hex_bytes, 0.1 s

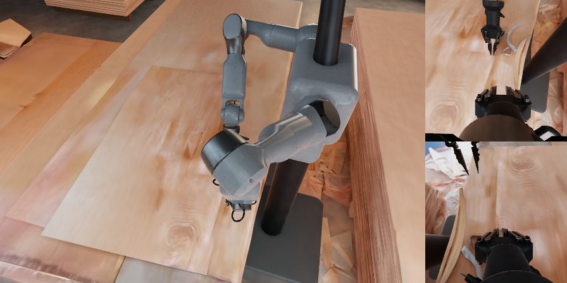R 51 1093 756, -9 91 -41, -98 0 20, 14. L 92 1017 582, 0 91 42, 100 0 0, 29. Camera 1106, 0 75 67, 100 0 0

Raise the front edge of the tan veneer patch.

7FB8017FD7FB8077FFFFF800800800800800800AFD
